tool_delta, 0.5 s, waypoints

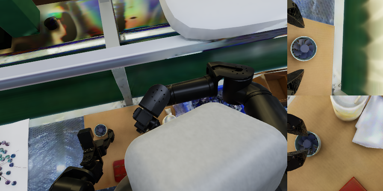R -2 811 111, -4 100 2, -57 0 -82, 32. L -225 802 82, -16 76 63, 97 0 25, 92. Camera 843, 0 95 32, 100 0 0

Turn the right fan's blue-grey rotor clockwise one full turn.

R501502506500502512489 L500500500500500500499
